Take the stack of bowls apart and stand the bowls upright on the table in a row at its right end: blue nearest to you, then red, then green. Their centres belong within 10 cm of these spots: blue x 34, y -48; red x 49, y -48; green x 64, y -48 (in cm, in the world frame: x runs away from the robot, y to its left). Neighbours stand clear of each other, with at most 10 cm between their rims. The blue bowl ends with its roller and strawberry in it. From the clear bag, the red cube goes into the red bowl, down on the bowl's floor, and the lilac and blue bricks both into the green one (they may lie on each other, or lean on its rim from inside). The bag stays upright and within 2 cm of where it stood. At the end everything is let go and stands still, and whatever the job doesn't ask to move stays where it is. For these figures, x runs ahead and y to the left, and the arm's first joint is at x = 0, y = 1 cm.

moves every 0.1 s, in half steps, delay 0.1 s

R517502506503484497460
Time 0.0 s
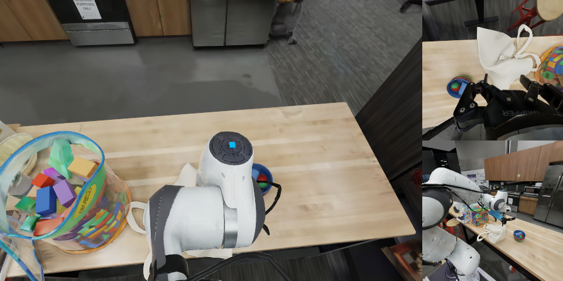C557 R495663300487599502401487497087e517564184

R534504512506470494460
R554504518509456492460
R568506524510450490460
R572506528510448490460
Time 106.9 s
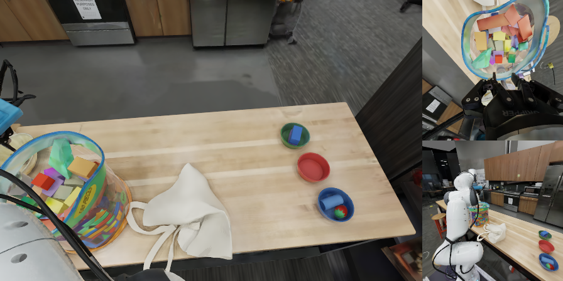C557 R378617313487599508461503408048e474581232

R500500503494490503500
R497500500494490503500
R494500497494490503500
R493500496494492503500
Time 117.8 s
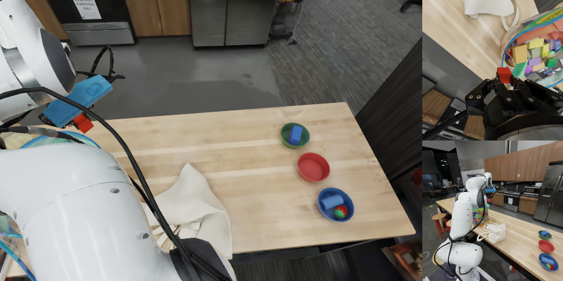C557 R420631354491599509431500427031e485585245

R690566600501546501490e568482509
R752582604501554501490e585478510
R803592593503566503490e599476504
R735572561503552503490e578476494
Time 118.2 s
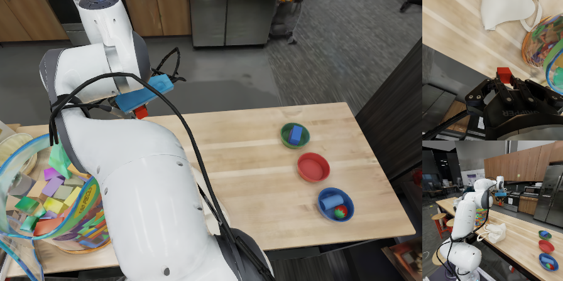C557 R453642371493599511415500448031e495585249

R791584544501560501490e592472489
R824590514503568503490e599470479
R745566496503552503490e577470473
R785576471503558500490e585468467
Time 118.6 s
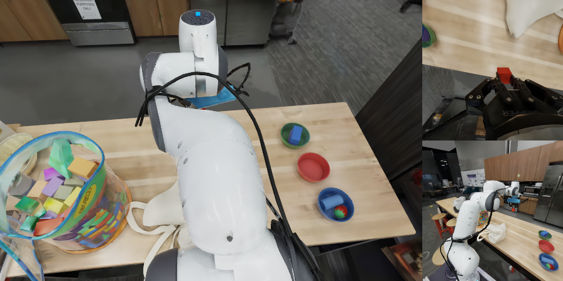C557 R501656380497599512402500478031e508584252

R801580442503564500490e587468457
R720560442504548501490e564468457
R744566416503552500490e570468451
R745568393503556500490e567468446
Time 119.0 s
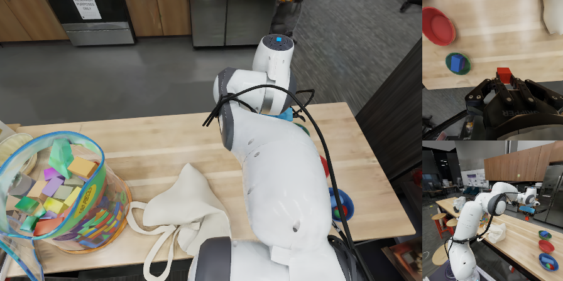C557 R544667375501599513400500507031e521583250

R674548409503542500490e547470451
R682550392504544499490e549470447
R667548385504544499490e543470447
R661546376504544499490e540470444
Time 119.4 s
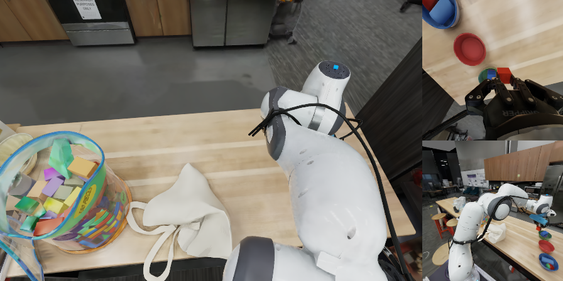C557 R580677360505599512406500535031e532582246

R636540382504538499490e533472448
R586526408504526499490e519474454
R532510444504514499490e503476463
R493498470504506499490
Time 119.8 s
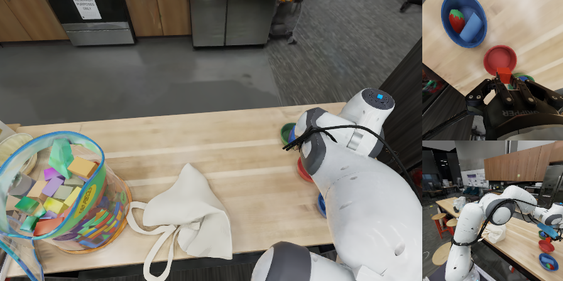C557 R598683349506599511412500548031e536581243

R478492483
R478492486
R480494486
R483496486
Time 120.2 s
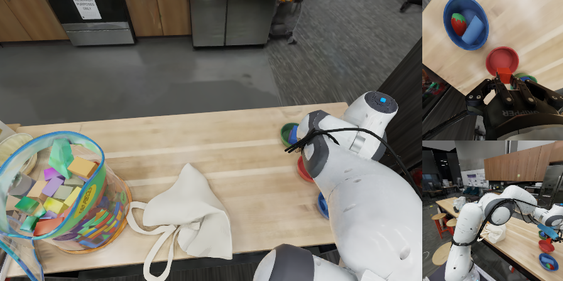C557 R597682349507599512412500548031e536581242

R485498484
R489502483
R496506484
R502506490
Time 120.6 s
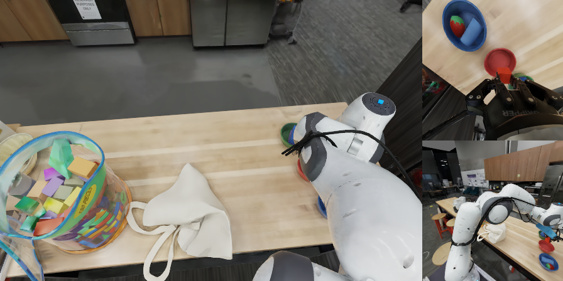C557 R594681347507599514412500548031e535579240

R504506496
R504504501
R501502504
R500500506
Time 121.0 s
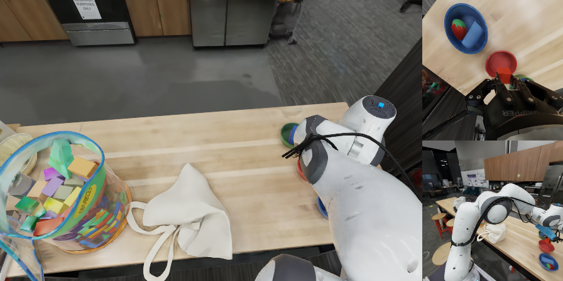C557 R594681347507599513412500548031e535578239

R500500506
R503500506
R503500506
R504500504
R504500504
R504500504
R504500504
R503502503
R503504503
R501504501
R501504501
hold
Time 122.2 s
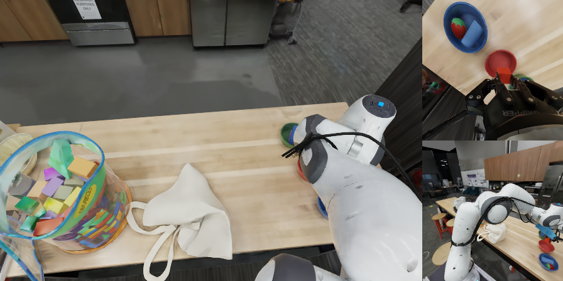C557 R595681347507599514412500548031e535579239

hold
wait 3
R500522500
R500546500
R500564500
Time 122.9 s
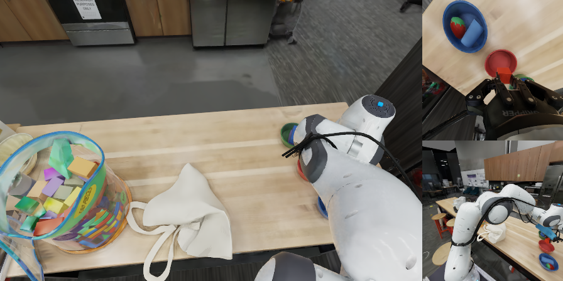C557 R595683347507599513412500548031e536580241

R501572501
R501572501
R500568500
R499558499
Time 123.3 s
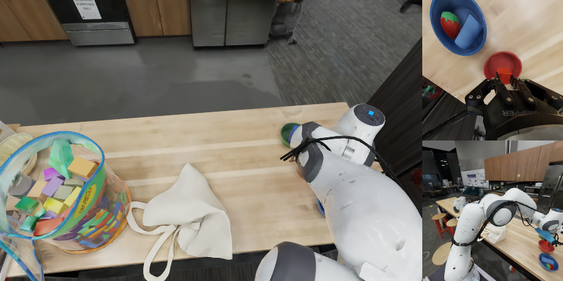C557 R595695348506599512412500548031e538583244

R497550497
R497538497
R496530496
R496518496
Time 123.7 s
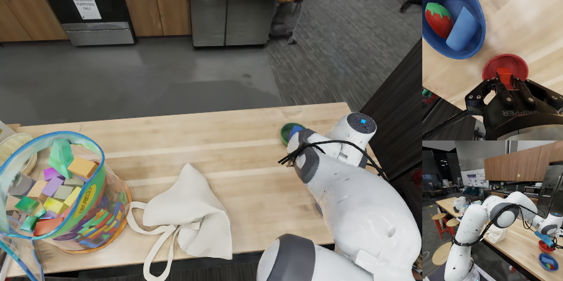C557 R596701348506599512412500548031e539585246

R496512496
R496506496501498499518
R496504496501498499518
R496502496501498499518
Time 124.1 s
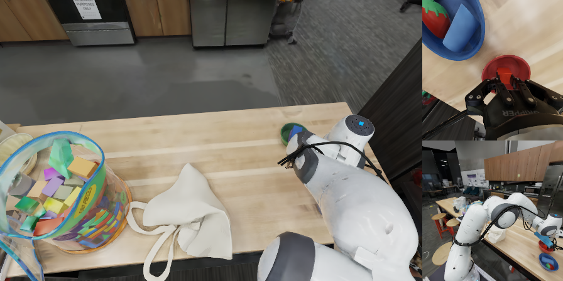C557 R596702348506599512412500548041e539586247

R496502496501498499511
R496502496
R496500496
R496498496
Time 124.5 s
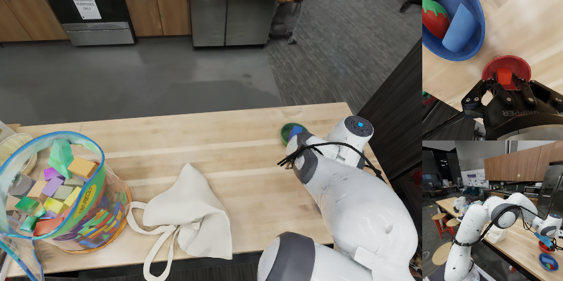C557 R595703348507599512412500548048e539586247

R497496497
R497494497
R499494496
R499494496
R499494496
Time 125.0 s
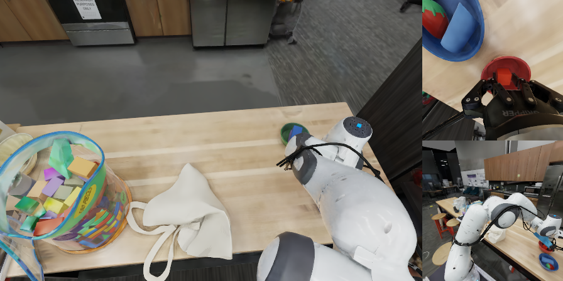C557 R595703348507599513412500548048e539586247

R500476497
R500458497
R500426497
R497400494
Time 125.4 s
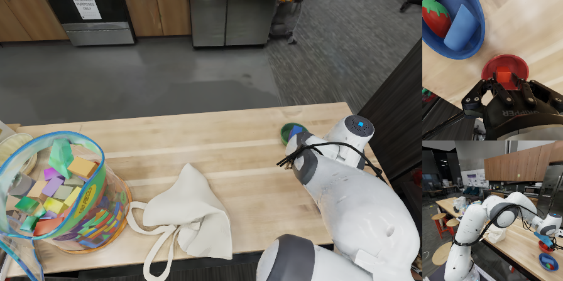C557 R595698348508599514412500547048e538584245

R499372493
R500352494
R501360496496500501540
R501378496496500501540
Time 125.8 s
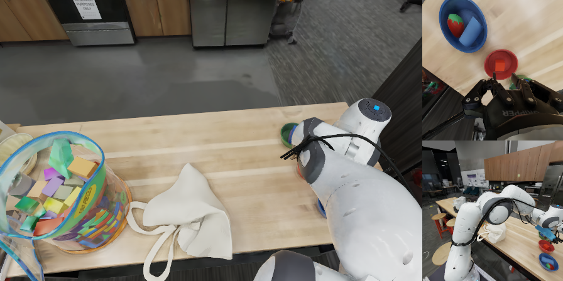C557 R595678348508599514412500547050e535578239

R503426497496502501538
R504466499496502501529
R506496503496502501520
R506506503496502501511
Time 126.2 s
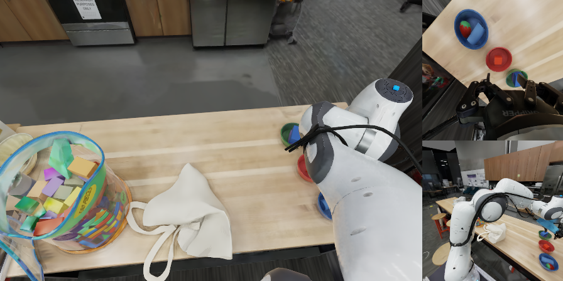C557 R594668347508599515412500547085e533575235

R507508504
R507508504
R506506506
R506504509
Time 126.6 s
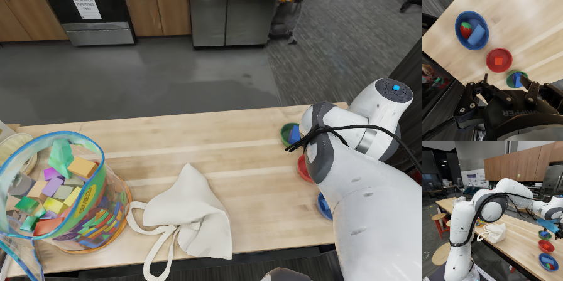C557 R595669346508599513412500547088e533576236

R506502509
R504502507
R501500504
hold
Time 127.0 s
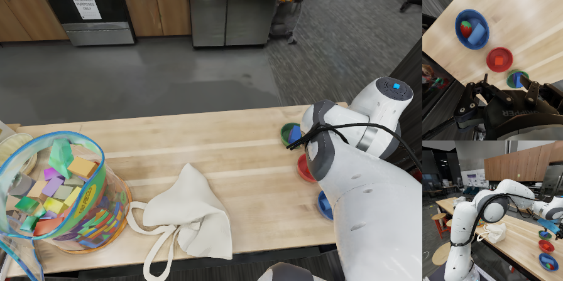C557 R595669347507599513412500547088e534577237

hold
hold
hold
hold
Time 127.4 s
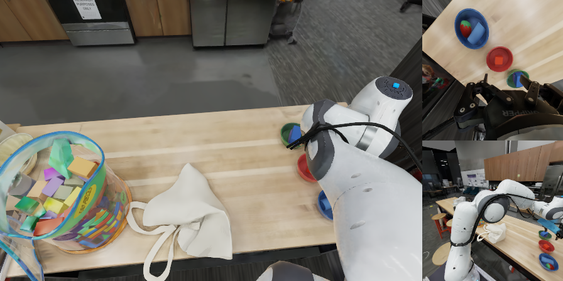C557 R595669348507599513412500548088e534577237

hold
hold
hold
hold
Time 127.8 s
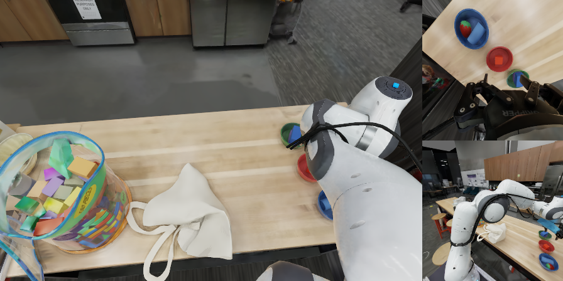C557 R595669348508599513412500548088e534577237

hold
hold
hold
hold
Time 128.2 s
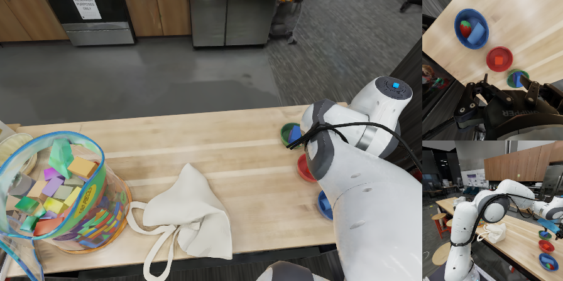C557 R595669348508599513412500548088e534577237

hold
hold
hold
hold
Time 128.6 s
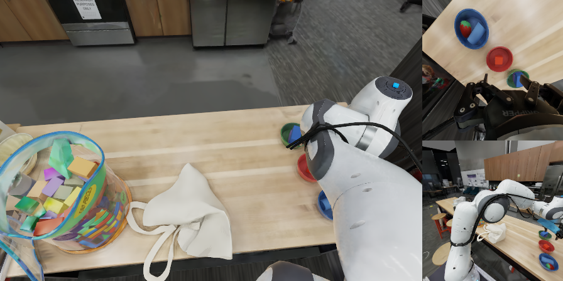C557 R595669348508599513412500548088e534577237

done
